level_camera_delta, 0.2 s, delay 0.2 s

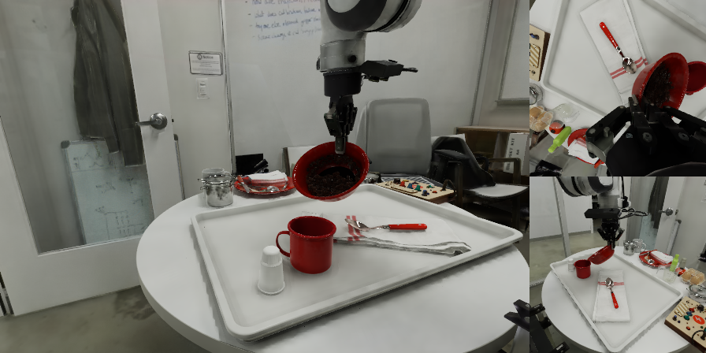R 172 86 586, 6 99 8, -62 10 -78, 7. Camera 300, -1 25 97, 100 3 0

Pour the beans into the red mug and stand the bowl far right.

R507485487503499497493
